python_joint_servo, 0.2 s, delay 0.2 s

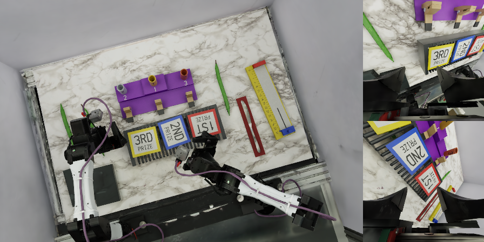R joints 51 72 49 -22 24 -25, 264 -101 148, 71 25 -66, 68 -49 55, 89. L joints -3 103 86 -57 22 -7, 356 222 130, 23 -37 -90, -2 -92 38, 89. Camera 236 -21 1342, 11 -3 -99, -27 -96 0
right.servo_j([0.898, 1.261, 0.859, -0.387, 0.420, -0.439])
right.gripper.move(0.089)
left.servo_j([-0.054, 1.802, 1.504, -0.997, 0.386, -0.130])
left.gripper.move(0.089)

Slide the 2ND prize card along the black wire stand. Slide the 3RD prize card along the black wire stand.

right.servo_j([1.066, 1.652, 1.294, -0.776, 0.381, -0.607])
left.servo_j([-0.157, 1.950, 1.519, -1.050, 0.494, -0.207])
